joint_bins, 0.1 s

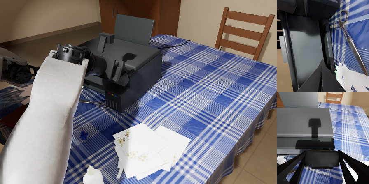R joints -14 -26 40 113 -51 -40 -43, 590 -34 181, 84 20 -51, 24 -97 0, 80. L joints 25 54 -69 -114 -27 46 1, 527 136 89, 88 -18 -44, -44 4 -90, 0. Camera 225 -521 504, 57 59 -57, 72 -70 0

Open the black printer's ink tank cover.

128 128 128 128 128 128 128 223 127 126 130 131 128 125 128 0
